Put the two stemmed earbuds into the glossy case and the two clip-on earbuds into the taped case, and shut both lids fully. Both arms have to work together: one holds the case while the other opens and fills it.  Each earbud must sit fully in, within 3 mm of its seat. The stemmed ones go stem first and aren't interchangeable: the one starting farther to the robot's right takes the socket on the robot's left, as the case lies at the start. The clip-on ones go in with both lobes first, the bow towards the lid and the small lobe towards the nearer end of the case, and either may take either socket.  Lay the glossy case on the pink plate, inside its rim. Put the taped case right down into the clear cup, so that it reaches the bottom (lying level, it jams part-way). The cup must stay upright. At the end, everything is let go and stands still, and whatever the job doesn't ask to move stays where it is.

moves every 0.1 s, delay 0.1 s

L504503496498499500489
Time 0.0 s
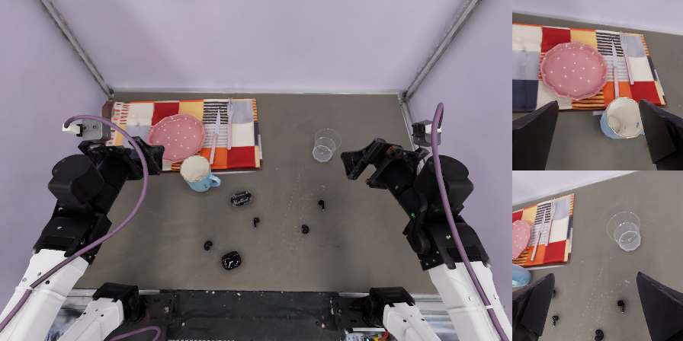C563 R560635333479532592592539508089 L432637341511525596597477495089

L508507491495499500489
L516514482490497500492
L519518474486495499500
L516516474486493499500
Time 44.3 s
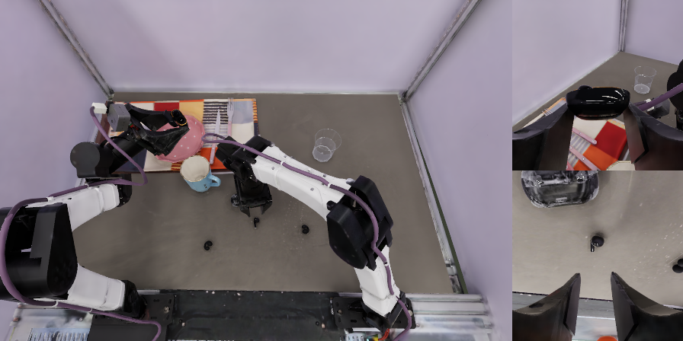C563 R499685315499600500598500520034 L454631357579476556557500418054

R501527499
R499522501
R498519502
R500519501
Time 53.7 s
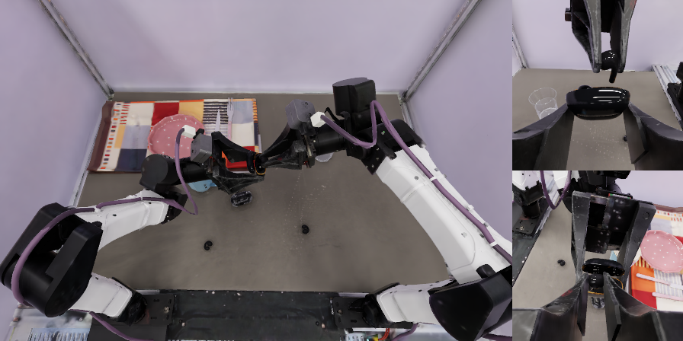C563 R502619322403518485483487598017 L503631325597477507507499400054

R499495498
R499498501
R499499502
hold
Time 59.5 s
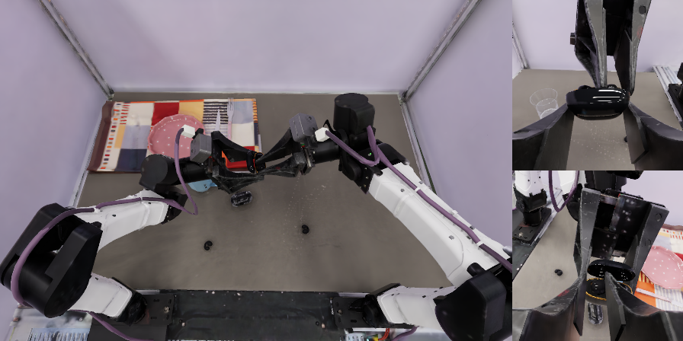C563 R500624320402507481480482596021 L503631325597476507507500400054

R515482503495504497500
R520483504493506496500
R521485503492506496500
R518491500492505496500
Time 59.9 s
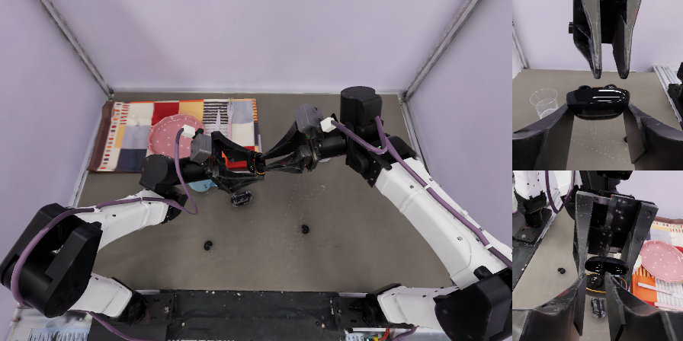C563 R504621322402509484483488598021 L503631325597476507507500400054

R515492498494504497500
R513490498496503497500
R511490499498503498500
R511489499498503498500
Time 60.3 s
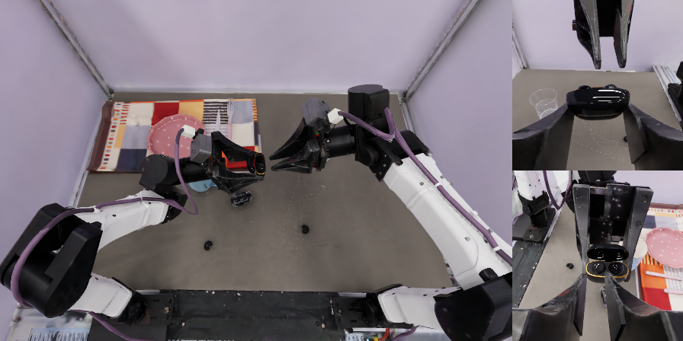C563 R507621322402511487486497599021 L503631325597476507507500400054

R511492501498503498500
R511492501498503498500
R508492502
R504494501
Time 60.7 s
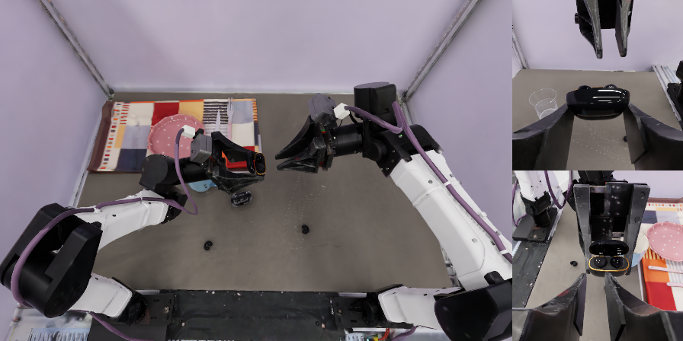C563 R510619321402513488488501599021 L503631325597477507507500400054

R502496502
R502495502
R502495503
R502495503503501500500
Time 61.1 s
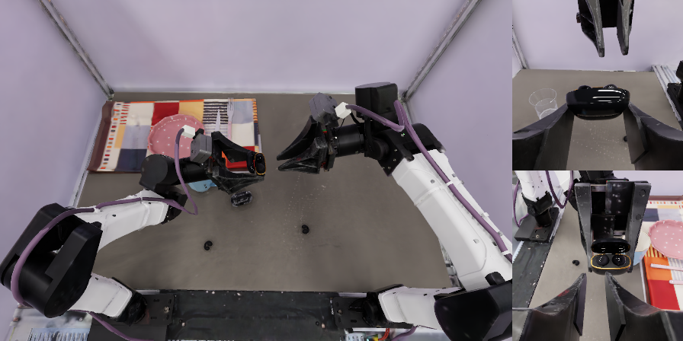C563 R511620321402514488489503599021 L503631325597477507507500400054

R501495503503501500500
R501496503
R501498502
hold
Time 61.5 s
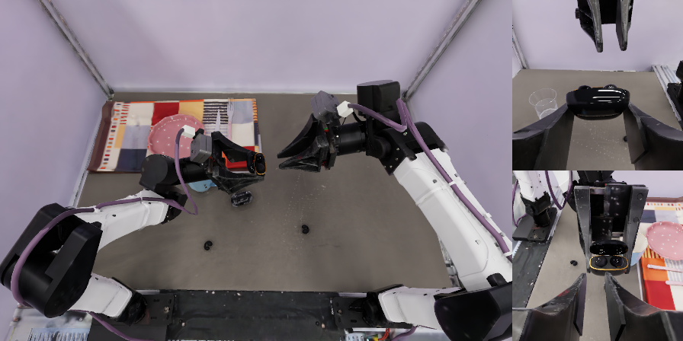C563 R511618321402514489489501599021 L503631325597477507507500400054

hold
hold
hold
R497500501500500498479
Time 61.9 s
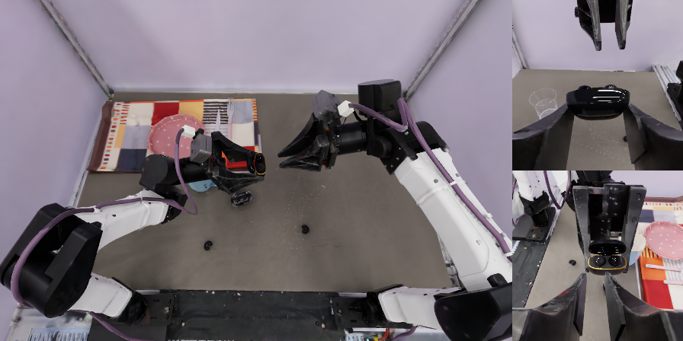C563 R511618322402514490490500599021 L503631325597477507507500400054

R495499501500500496479
R489497502501500490487
R484498501501500484500
R478499499501499479500
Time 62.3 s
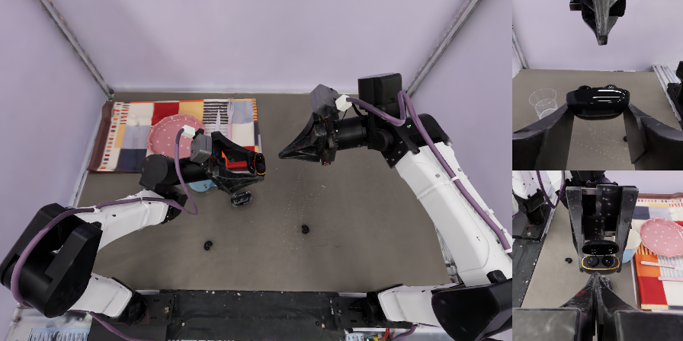C563 R511616324402519492491498600000 L503631325597477507507500400054

R477503496500499476500
R477509495498500477500
R477513493497501478500
R473516491496501484500
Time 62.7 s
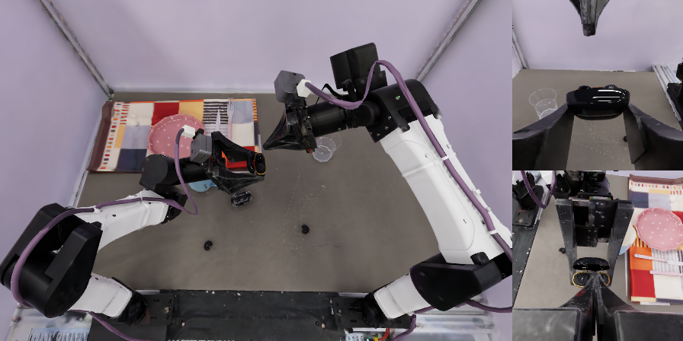C563 R502612326407537491489496599000 L503631325597477507507500400054

R470515491497502489500
R474517493497502494500
R478517496497502497500
R485521501
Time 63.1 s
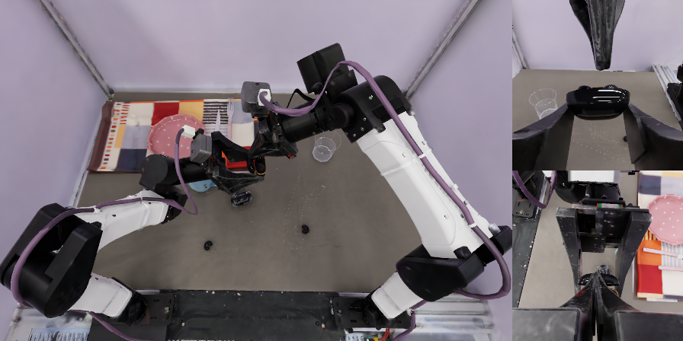C563 R495616323412547490488498599000 L503631325597477507507500400054

R489524501
R492519500
R492510498
R496505496 L499498500
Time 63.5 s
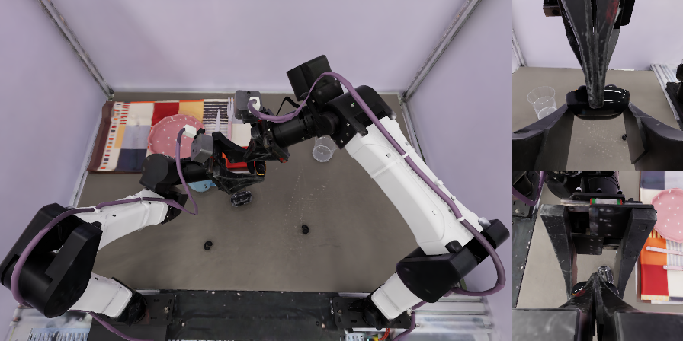C563 R492623324413547490489500599000 L503632325597478507506498400054

R497504495 L499497500
R499503495 L499497500
R501503495 L500497499
R505502495 L500497499
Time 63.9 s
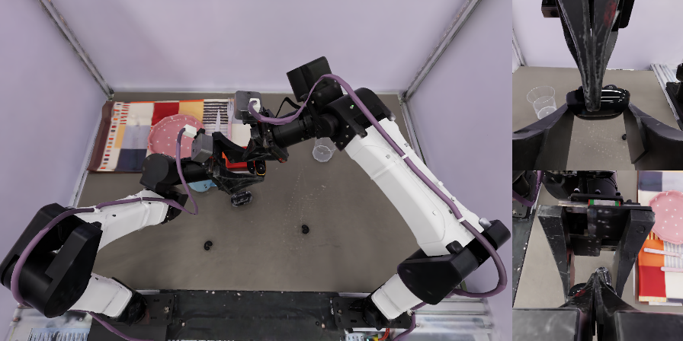C563 R492623325412547491489499599000 L503632325597478507506498400054

R510501495 L500497499
R513499495 L499498500
R516498495
R519499495
R519499496498501498500
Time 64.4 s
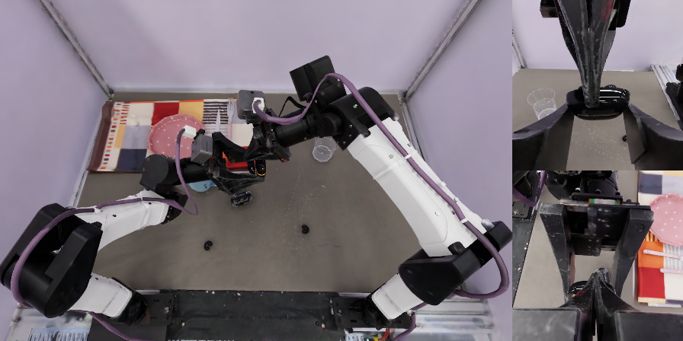C563 R493622325412545490488499599000 L503631324597477506506499400054

R519496496499502497500
R518493496499502497500
R523494496498501502500
R526496496497501507500
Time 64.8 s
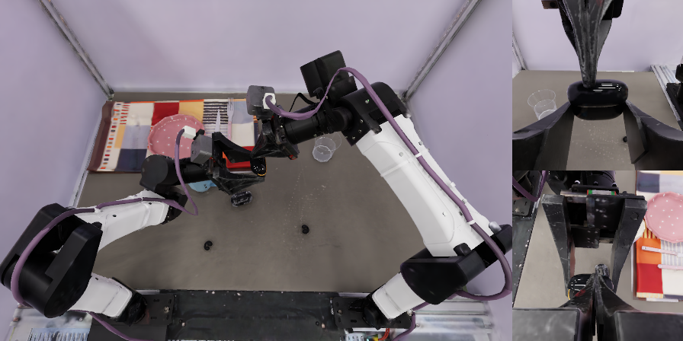C563 R497620325411545491489498599000 L503630324597476506506501400054

R528499496497500513500 L500503501
R523498492497497518500 L500505502497500502490
R514492491500495520500 L500506502496500502490
R508487492502494520500 L500506502496500502490
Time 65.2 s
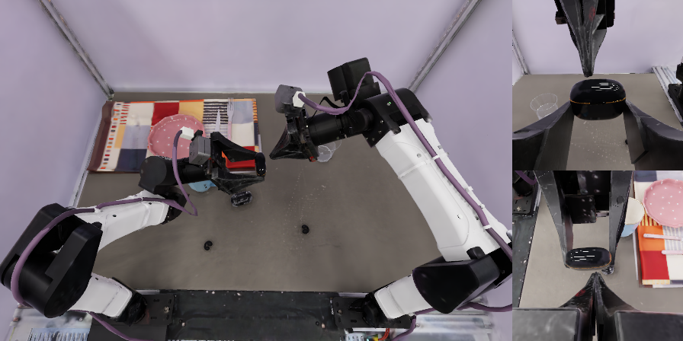C563 R507623327409542493495504600000 L503629324597475505506503400054

R505487493503494519500 L500506502496500502490
R504488493503494517500 L500506502497500502490
R505489493503495515500 L500504501
R504489493503495514500 L500502501
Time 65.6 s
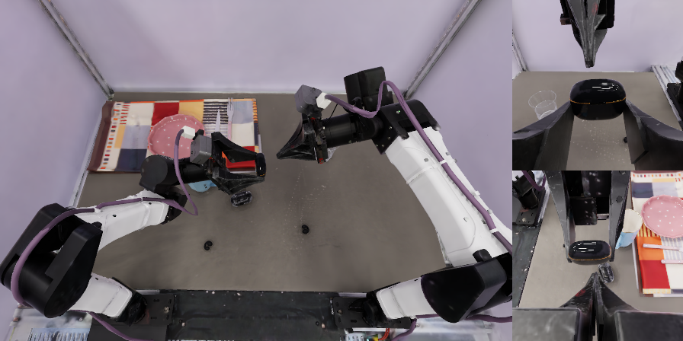C563 R511623327405529493494504600000 L503630324597476506506501400054

R504490492502496513500
R504491491502496512500
R502490491501496510500
R500490491501496508500
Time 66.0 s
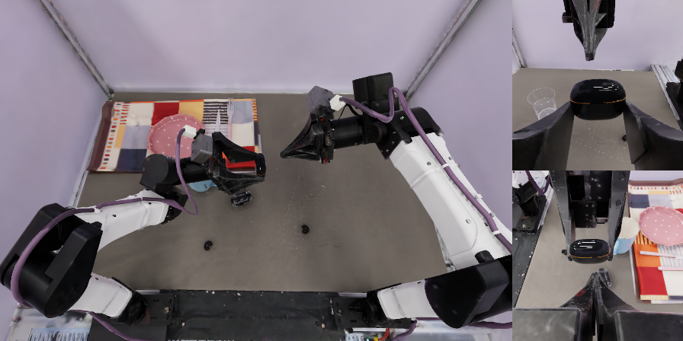C563 R513622327403521493493502600000 L503631324597477506506499400054

R499491491500496506500
R499494490500496505500
R499495490499497504500
R499495491499497504500
